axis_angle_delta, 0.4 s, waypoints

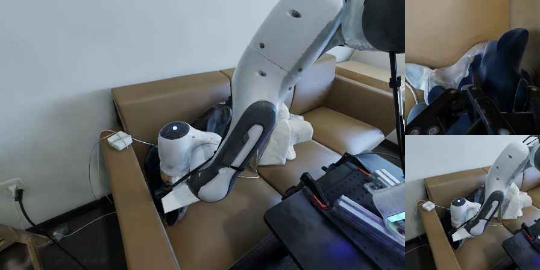R 382 502 167, -1 6 -100, 9 99 6, 43. Camera 96 576 760, 64 -38 -67, -46 -89 6

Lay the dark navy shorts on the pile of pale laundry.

position: 0.8 -0.1 2.6; rotation: 0.81 -0.32 -0.50 0.9; gripper: 0.4
